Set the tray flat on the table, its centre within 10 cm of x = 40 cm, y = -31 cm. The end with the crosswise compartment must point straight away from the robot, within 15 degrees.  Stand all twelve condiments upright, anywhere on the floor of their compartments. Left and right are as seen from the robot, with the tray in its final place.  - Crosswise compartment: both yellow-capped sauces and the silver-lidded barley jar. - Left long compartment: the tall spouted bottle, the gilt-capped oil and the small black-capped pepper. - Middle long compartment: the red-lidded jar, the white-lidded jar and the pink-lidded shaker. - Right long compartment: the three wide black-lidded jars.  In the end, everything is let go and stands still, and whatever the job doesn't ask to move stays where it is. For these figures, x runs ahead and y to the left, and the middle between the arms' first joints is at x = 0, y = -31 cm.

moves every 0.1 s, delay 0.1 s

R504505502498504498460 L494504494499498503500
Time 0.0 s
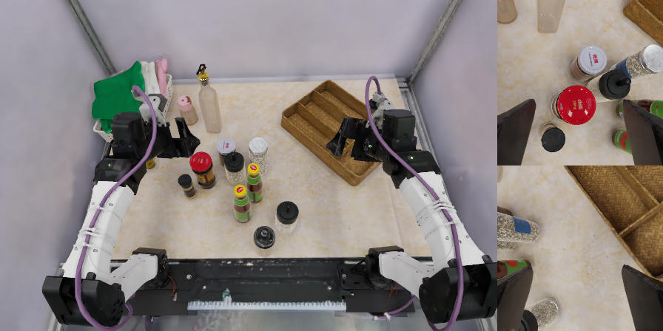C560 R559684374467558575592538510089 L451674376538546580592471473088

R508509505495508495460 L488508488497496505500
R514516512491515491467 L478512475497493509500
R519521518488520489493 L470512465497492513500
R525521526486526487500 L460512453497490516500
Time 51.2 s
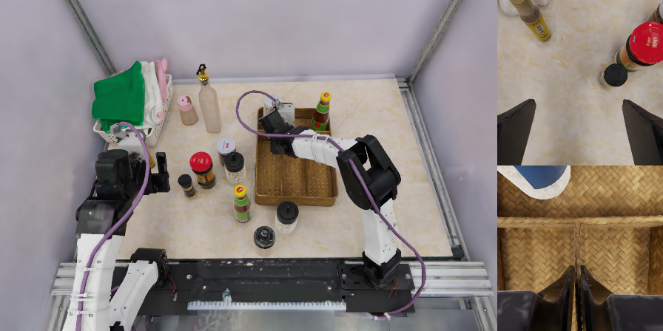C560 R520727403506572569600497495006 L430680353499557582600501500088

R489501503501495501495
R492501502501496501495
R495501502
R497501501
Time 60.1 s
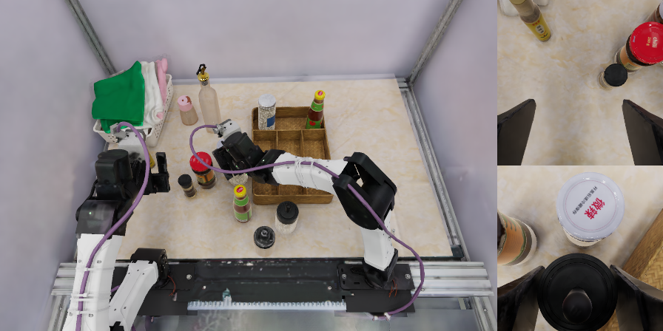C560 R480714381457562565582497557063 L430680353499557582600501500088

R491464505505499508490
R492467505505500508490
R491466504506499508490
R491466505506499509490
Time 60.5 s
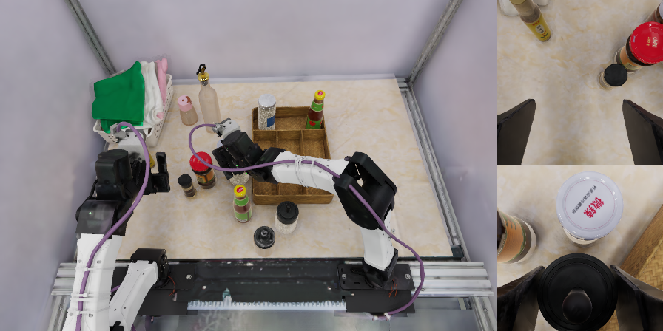C560 R480713381457563565582496557063 L430680353499557582600501500088

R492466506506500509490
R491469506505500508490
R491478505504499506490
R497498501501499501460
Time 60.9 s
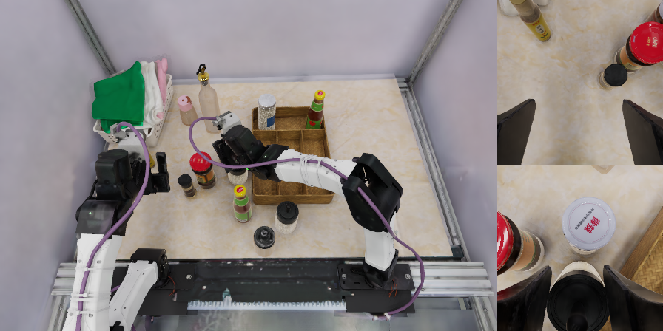C560 R477698384451552570582502557024 L430680353499557582600501500088

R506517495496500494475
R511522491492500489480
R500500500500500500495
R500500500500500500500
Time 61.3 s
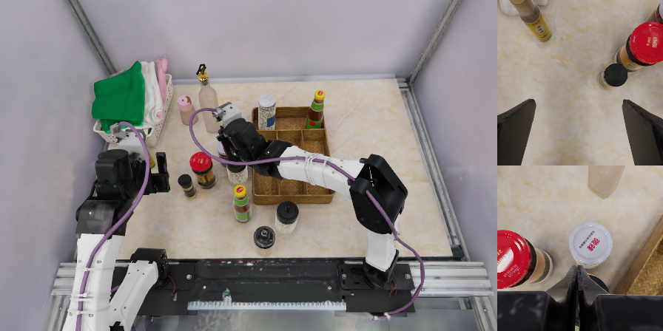C560 R477696384450550570582502557000 L430680353499557582600501500088

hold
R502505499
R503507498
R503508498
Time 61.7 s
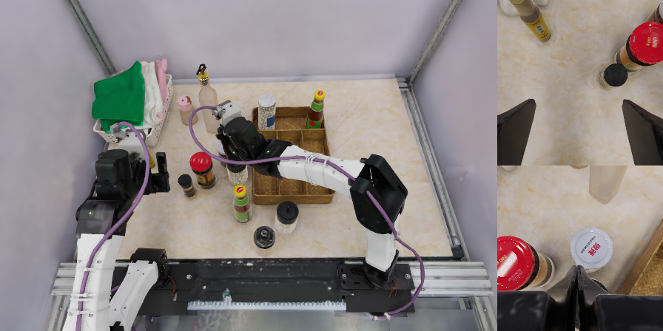C560 R476694385449548571582503557000 L430680353499557582600501500088

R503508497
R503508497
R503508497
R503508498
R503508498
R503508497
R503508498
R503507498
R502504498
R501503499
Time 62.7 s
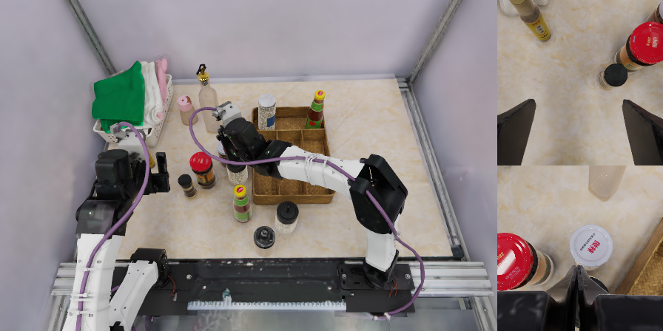C560 R476695384449549571582503557000 L430680353499557582600501500088

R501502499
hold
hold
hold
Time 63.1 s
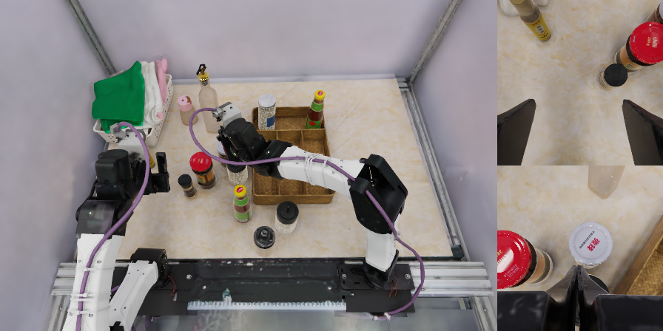C560 R476696384450550571582502557000 L430680353499557582600501500088

hold
R503499498498500498540
R506498496497499496540
R507494495496499495540
R506487495497499496540
R504479497498499497540
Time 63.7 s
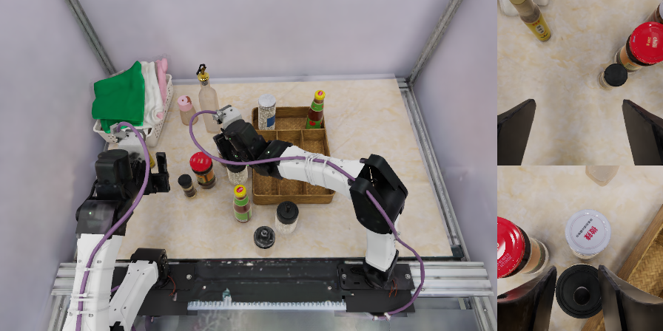C560 R479699382453556568582500557056 L430680353499557582600501500088

R504476497498499498530
R503475499499499498510
R503476499
R501481500
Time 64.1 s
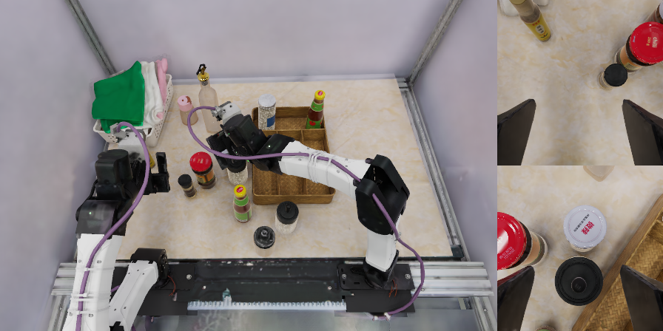C560 R480694381454559567582499557086 L430680353499557582600501500088

R500485501
R499487501
R498487502
R497487503
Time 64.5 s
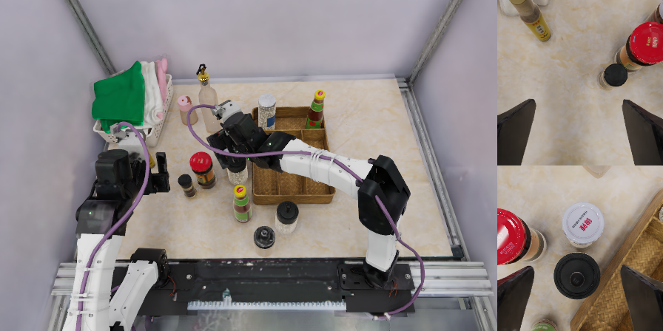C560 R481694381455561566582498557086 L430680353499557582600501500088

R496486503
R496487503
R497491502
R499496501
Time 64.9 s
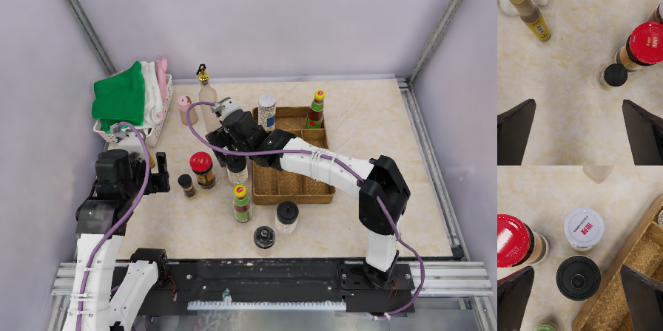C560 R480690381454559567582499558086 L430680353499557582600501500088

hold
hold
hold
R499509501
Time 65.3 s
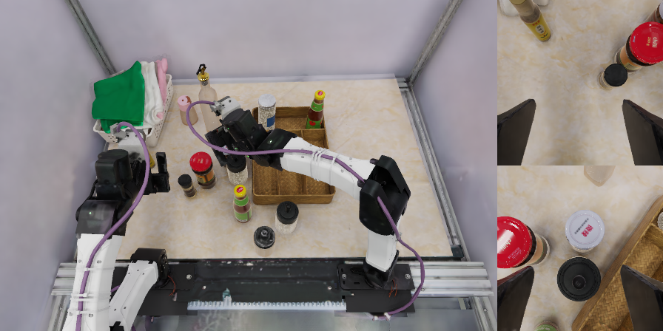C560 R480690381454558567581499558086 L430680353499557582600501500088

R498516503500500501500
R498531503
R498547502
R499557502
R497558504
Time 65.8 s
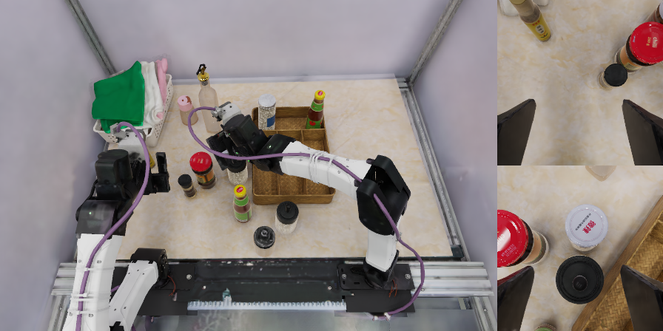C560 R481700380453559566581499559086 L430680353499557582600501500088

R497552505
R498552505500500500500
R499542504
R499530504
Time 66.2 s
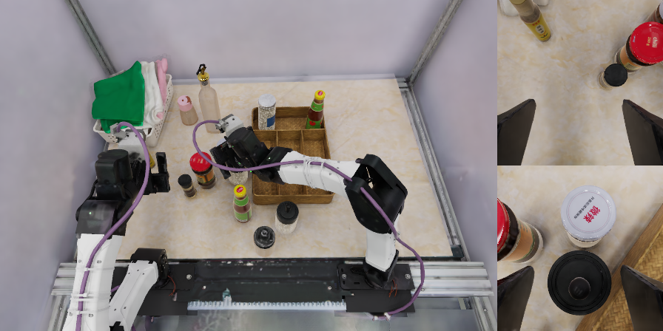C560 R481709380453558566581499559086 L430680353499557582600501500088

R499521503
R500520502
R501522501
R502523500498501497500
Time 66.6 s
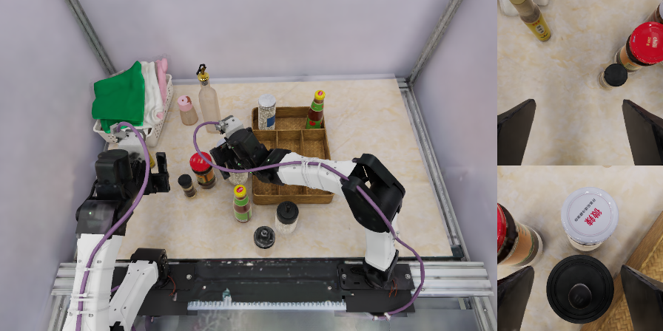C560 R480709381451556567581500559086 L430680353499557582600501500088

R502522500498501497500
R502517500498501497500
R502508500
hold
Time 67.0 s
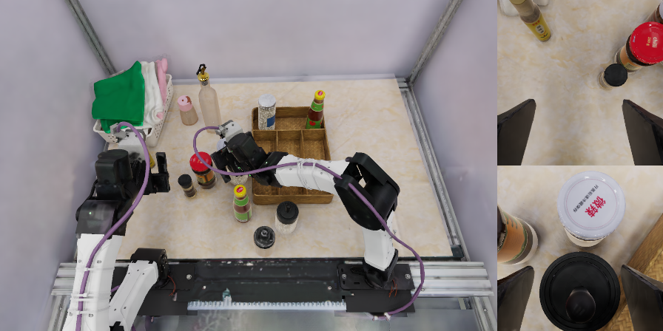C560 R480715381453560565581499559086 L430680353499557582600501500088

R500496501
R501497501
R501497501
R501497501
R501497501
R501497501
R501497501
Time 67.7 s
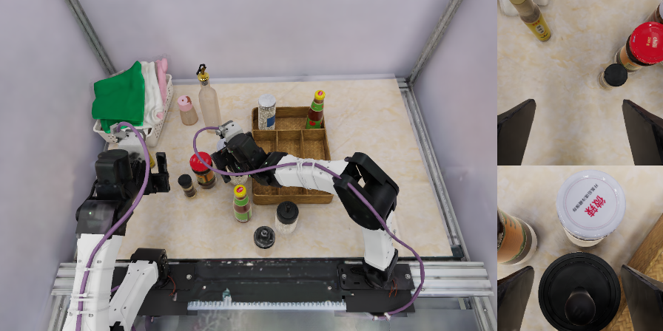C560 R480715381454559566581498559086 L430680353499557582600501500088

R500497500
R500497500
R500497500500500501460
R500498500500500501460
R500498500500500501460
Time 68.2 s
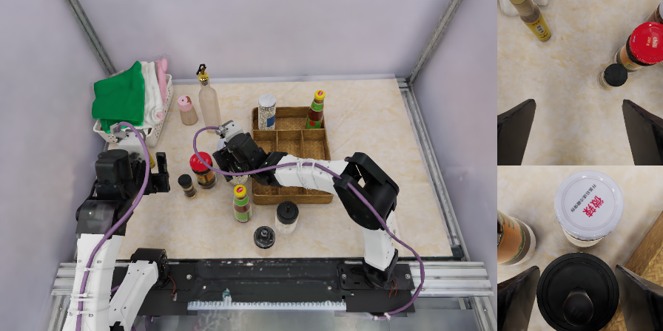C560 R480715381454559566581498558063 L430680353499557582600501500088

R499498499500500501460
R499498499500500501460
R499498499500500501460
R500489499
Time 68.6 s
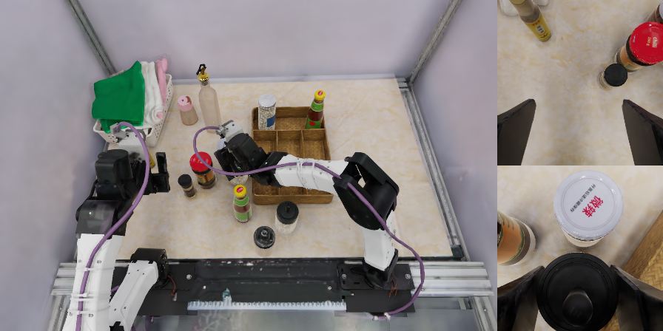C560 R480715381454559566581498558064 L430680353499557582600501500088

R500481499
R498471500501500502490
R496461502502499503490
R494462504503499504490
R491462505505499506490
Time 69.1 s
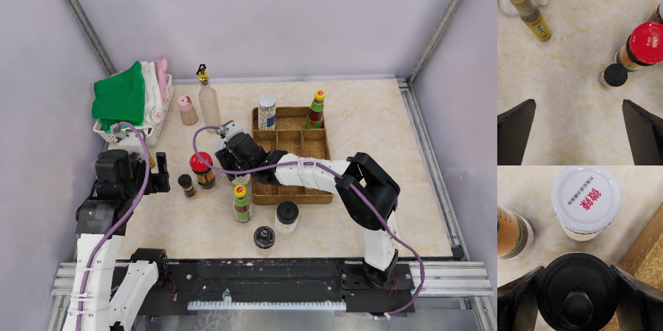C560 R482714380456563564581497558064 L430680353499557582600501500088

R490464506506499507490
R490466506505499507490
R490467506505499507490
R490467506505499507490
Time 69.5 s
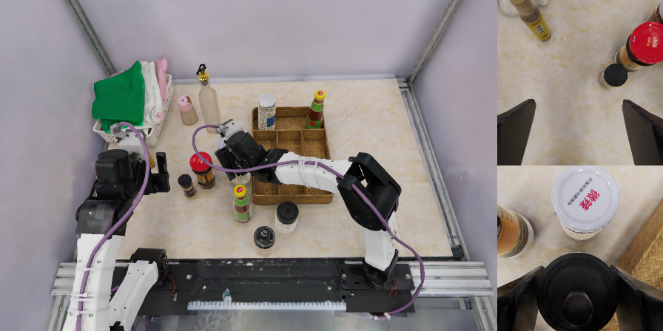C560 R482713380457563564581497558064 L430680353499557582600501500088

R490468506506499507490
R492476505505499506490
R495487503503500504490
R496499502
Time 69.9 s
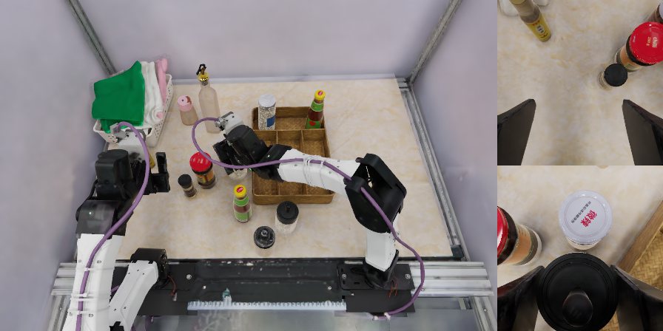C560 R480704382453557567582500558064 L430680353499557582600501500088

R498497500500500499490
R500489499499500498490
R501479500
R503474499498500497490
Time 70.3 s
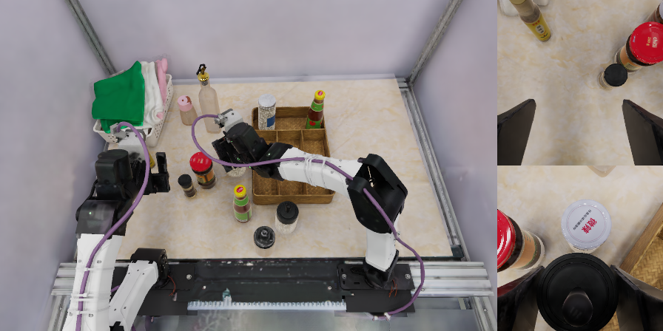C560 R479700383452556568582500558064 L430680353499557582600501500088

R509474498497501496490
R514474498497501496490
R524475500497503496490
R532477503496504496490
